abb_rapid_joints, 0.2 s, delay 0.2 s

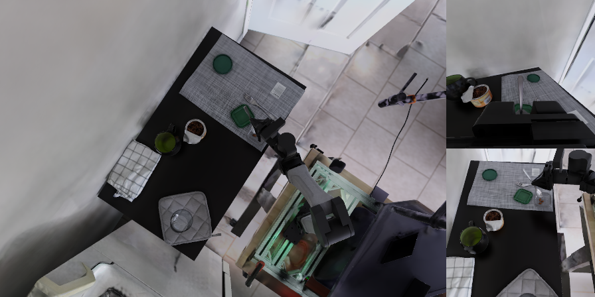R joints -33 97 42 39 -19 -3, 413 -204 127, 94 -23 -26, -24 -97 -4, 5. Camera 414 -2 1190, 3 -5 -100, -82 -58 0
MoveAbsJ [-32.9,97.2,42.2,39.3,-18.7,-2.7], vmax, fine, tool0;
g_MoveTo 5.1;

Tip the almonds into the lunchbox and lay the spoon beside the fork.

MoveAbsJ [-34.0,101.8,66.9,-5.8,-17.8,-13.1], vmax, fine, tool0;
g_MoveTo 0.0;
